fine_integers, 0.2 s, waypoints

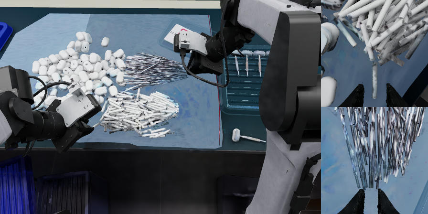R 421 -80 29, 1 50 -87, 100 -3 0, 16. L 248 185 30, 31 -38 -87, -78 -62 -1, 26. Camera 60 -10 557, 42 2 -91, 2 -100 -1
42100,-7990,2893,-19580,-19065,-5195,1630,24802,18535,2998,25599,-12430,6748,2562

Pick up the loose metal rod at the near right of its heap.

42077,-7511,2112,-19570,-19078,-5186,1577,24802,18535,2999,25599,-12430,6748,2526
